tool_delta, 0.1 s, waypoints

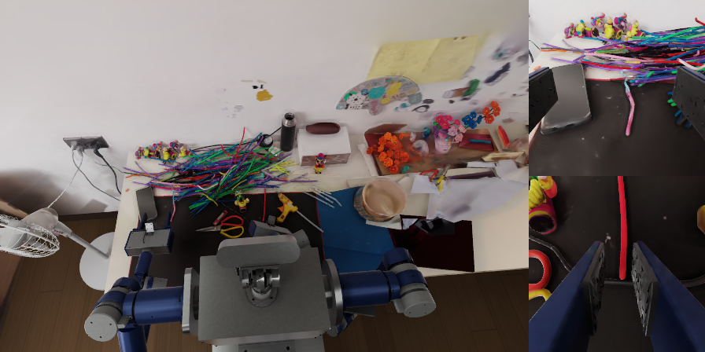R -28 1251 501, -22 77 60, 93 36 -12, 18. L -446 1159 497, -7 36 93, 100 0 7, 86. Camera 1285, -2 86 50, 100 2 0

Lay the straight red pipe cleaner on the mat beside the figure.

R502499498501500500508 L500500500500500500500
